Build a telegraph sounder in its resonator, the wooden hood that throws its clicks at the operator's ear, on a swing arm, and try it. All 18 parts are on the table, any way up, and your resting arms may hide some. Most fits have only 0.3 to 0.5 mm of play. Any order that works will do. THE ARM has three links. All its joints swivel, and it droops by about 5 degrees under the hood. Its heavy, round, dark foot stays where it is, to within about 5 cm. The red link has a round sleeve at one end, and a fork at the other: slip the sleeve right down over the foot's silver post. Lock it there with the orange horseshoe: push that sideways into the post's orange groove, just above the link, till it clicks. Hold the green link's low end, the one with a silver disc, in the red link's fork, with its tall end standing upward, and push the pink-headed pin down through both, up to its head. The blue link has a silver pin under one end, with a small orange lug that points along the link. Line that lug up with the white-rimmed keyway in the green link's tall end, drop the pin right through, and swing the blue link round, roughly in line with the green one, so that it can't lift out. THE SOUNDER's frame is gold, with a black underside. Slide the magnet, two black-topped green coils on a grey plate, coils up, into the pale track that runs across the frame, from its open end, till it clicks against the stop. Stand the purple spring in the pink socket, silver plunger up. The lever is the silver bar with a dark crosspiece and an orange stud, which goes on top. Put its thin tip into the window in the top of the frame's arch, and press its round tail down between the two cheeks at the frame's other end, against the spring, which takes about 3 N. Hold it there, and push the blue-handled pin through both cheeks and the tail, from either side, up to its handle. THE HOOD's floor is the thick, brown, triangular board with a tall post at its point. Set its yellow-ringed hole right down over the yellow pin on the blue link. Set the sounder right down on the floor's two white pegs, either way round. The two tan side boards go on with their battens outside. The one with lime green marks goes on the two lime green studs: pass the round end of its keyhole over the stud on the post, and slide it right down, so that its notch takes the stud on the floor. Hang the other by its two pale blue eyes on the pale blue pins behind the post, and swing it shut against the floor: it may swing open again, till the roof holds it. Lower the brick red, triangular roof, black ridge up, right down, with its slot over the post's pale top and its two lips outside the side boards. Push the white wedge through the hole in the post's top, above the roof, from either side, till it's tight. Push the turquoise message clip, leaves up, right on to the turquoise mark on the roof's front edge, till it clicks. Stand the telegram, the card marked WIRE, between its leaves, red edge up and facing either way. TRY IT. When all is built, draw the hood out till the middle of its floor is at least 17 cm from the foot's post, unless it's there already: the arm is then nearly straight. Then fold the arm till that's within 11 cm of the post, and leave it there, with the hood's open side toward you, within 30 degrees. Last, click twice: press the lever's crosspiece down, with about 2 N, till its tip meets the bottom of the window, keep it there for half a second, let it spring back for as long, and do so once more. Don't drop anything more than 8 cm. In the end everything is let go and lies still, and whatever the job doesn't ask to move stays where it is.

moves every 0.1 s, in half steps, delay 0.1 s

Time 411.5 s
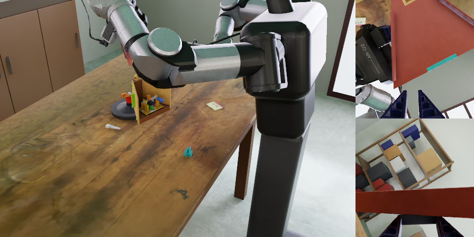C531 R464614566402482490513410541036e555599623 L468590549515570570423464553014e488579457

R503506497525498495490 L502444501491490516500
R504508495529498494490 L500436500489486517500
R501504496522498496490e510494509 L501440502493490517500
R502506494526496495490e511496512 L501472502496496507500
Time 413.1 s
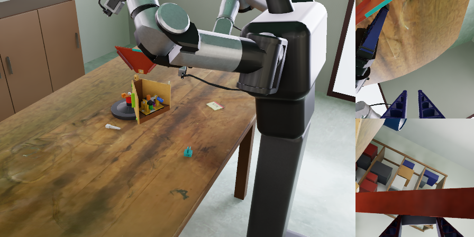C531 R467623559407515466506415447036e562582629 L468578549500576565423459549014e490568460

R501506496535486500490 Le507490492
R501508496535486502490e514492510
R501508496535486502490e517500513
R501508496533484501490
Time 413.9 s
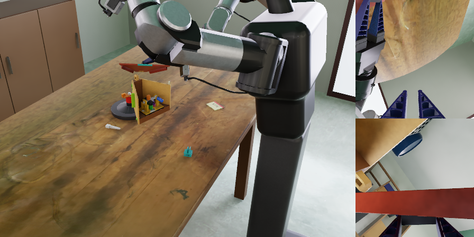C531 R468627555417533456526453416036e565572629 L468578549501576565423459549014e491567459

R501506496528482504490
R499506496532480505490
R499506496532478505490
R502508494529478507490e502494499 Le506492493
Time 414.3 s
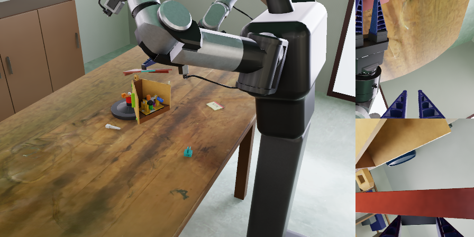C531 R469629553423541451540473413036e566570629 L468578549500576565423458549014e491566459

R502508494529478507490e502496501 Le506492493
R502506494527476506490
R497504495527476508490
R499508496527476508490
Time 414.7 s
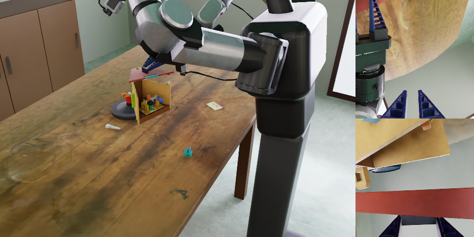C531 R470631551430548447557493418036e565568628 L468578549500576565423458549014e492565458

R501510496527474506490
R498510499517484505490
R496510501507496504490
R499514498502498501490
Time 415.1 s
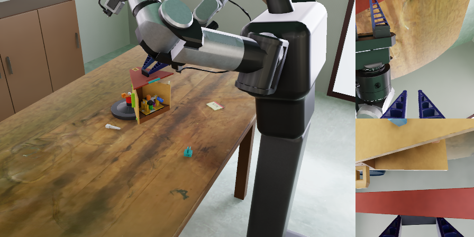C531 R470634551435553446566505425036e564567626 L468578549501576565423459549014e492565458

R500516500502496501490
R500514500
R500510500502498501490e495500496
Re495494494
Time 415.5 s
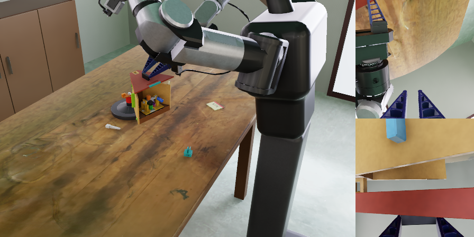C531 R471637550436554445568506427036e563569627 L468578549500576565423459549014e492565458

R497500503
R496498501
R496498501
R498498501
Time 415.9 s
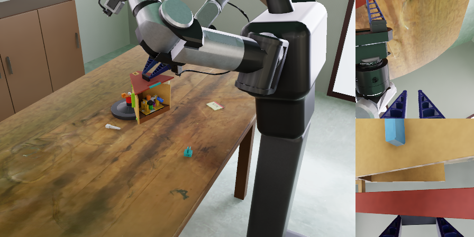C531 R471637550436554445568506427036e563569626 L468578549500576565423458549014e492565458

hold
hold
hold
R499496498503502497490
R497492495504502495490
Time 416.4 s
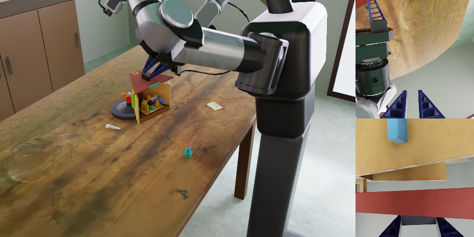C531 R470637550436555446567506426036e563568625 L468578549500576565423458549014e492565458

R498498493
R500512500
R501512502
R499512502
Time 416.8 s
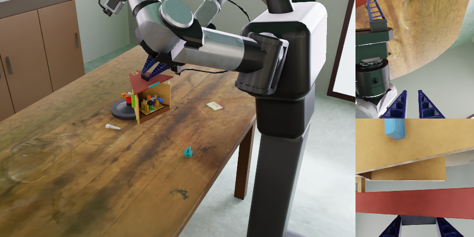C531 R470637550437556446568506427036e562566624 L468578549500576565423458549014e492565458

R500514500
R502512499
R504514499
R506520500
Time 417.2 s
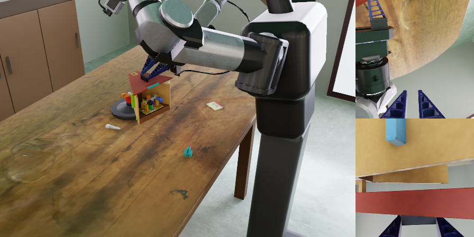C531 R469638550436555447567507426036e561567624 L468578549500576565423458549014e492565458

R506520500
R500500500500500500490
R500500500
hold
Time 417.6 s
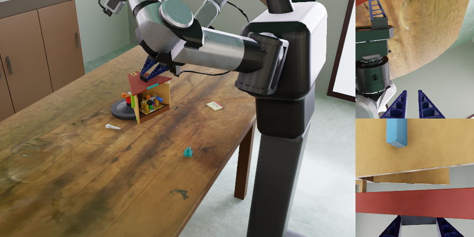C531 R469638550435555447567508426036e561568624 L468578549500576565423458549014e492565458

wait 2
R502494499498498493490
R504486499495496488490
R502488501496498493490
R498494501
hold
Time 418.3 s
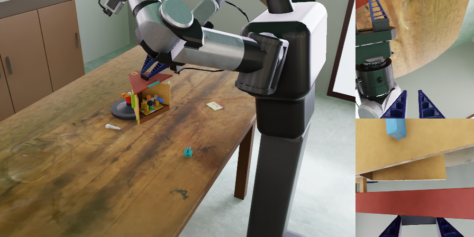C531 R470636550440557444569503428036e562568625 L468578549500576565423458549014e492565458

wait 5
R501502498503502503490
R501504496505502504490
R504512493
R502514499
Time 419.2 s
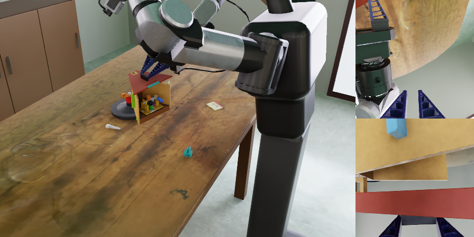C531 R469637549438557446568505427036e561566624 L468578549500576565423458549014e492565458

R502512501
R502514501
R502518499
R505518497
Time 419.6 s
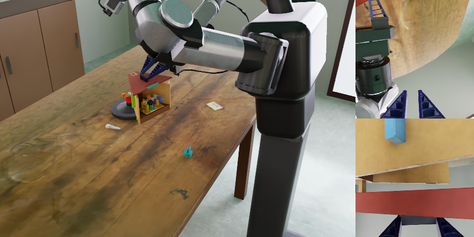C531 R469638550437556446568506427036e561567624 L468578549500576565423458549014e492565458

R500500500500500500490
hold
hold
hold
R507494496499502496490
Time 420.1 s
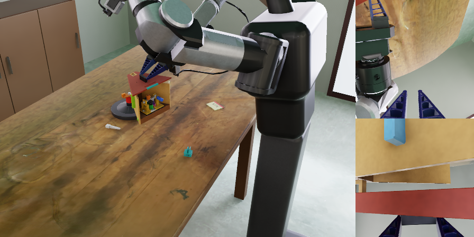C531 R469638550437556446568506427036e561567623 L468578549500576565423458549014e492565458

R512486495498504493490
R507490496
R502496499
hold
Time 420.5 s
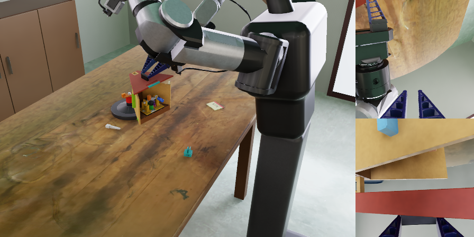C531 R470636549438558447567503426036e561564622 L468578549500576565423458549014e492565458

hold
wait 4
R498504501501496502490
R498508501503492505490
R499510504501494502490
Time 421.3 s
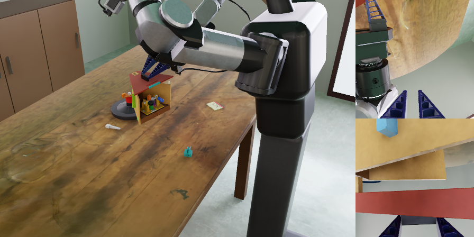C531 R470637549438557446569505428036e561565623 L468578549500576565423458549014e492565458

R499512504
R499510502
R501514502
R504518501
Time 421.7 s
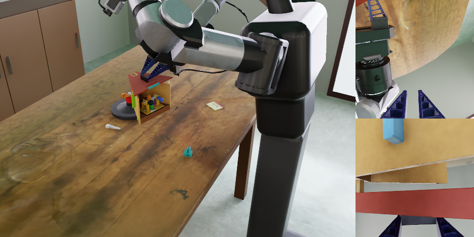C531 R469638550438556445569506428036e561568625 L468578549500576565423458549014e492565458

R504518499
R500500500500500500490
R500500500
hold
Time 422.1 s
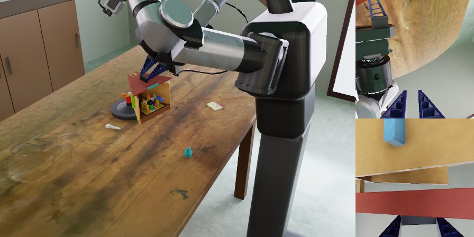C531 R469638549438556445569507428036e561568624 L468578549500576565423458549014e492565458

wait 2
R504494499499506496490
R509484497497510491490
R507488496499506496490
R502496499
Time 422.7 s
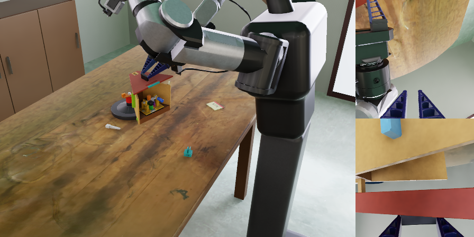C531 R470636549437557447566503425036e561564622 L468578549500576565423458549014e492565458

hold
hold
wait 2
R501504498501496502490
R502508499505492506490
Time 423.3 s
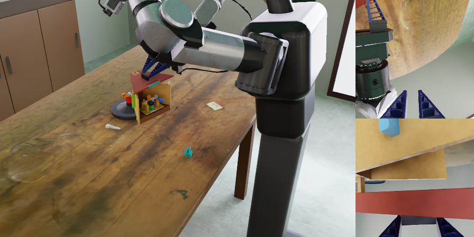C531 R470636549437557447566504425036e561563622 L468578549500576565423458549014e492565458

R501512502503496503490
R499512504
R499510504
R501514502
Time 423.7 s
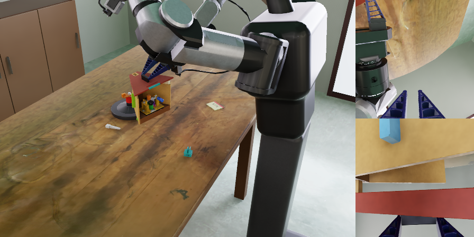C531 R470638549437557447567506426036e561565623 L468578549500576565423458549014e492565458

R504518501
R504518501
R500500500500500500490
R500500500
